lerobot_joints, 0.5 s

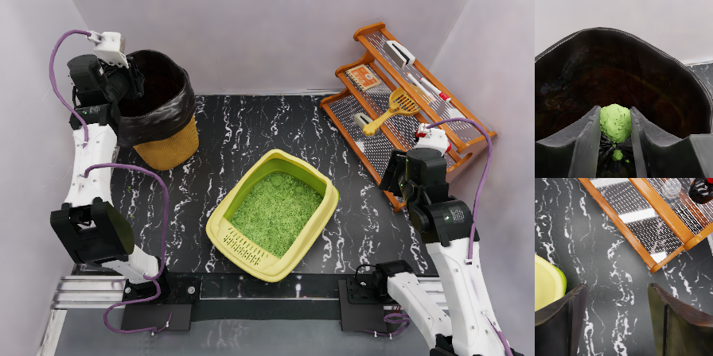R joints 11 41 59 -52 18 14, 221 -310 273, 83 -18 -53, -22 -98 0, 55. L joints 12 88 88 -13 18 6, 477 358 353, 97 -11 -22, -12 -99 -1, 27. Camera -185 3 956, 50 1 -86, 1 -100 -1
{"right_j1.pos": 10.6, "right_j2.pos": 41.4, "right_j3.pos": 58.5, "right_j4.pos": -51.9, "right_j5.pos": 18.2, "right_j6.pos": 14.0, "right_grip.pos": 64, "left_j1.pos": 12.1, "left_j2.pos": 88.3, "left_j3.pos": 87.8, "left_j4.pos": -12.8, "left_j5.pos": 18.4, "left_j6.pos": 5.9, "left_grip.pos": 31}

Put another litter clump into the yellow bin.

{"right_j1.pos": 10.6, "right_j2.pos": 41.4, "right_j3.pos": 58.5, "right_j4.pos": -51.9, "right_j5.pos": 18.2, "right_j6.pos": 14.0, "right_grip.pos": 64, "left_j1.pos": 12.5, "left_j2.pos": 89.1, "left_j3.pos": 89.8, "left_j4.pos": -12.0, "left_j5.pos": 16.5, "left_j6.pos": 4.5, "left_grip.pos": 48}
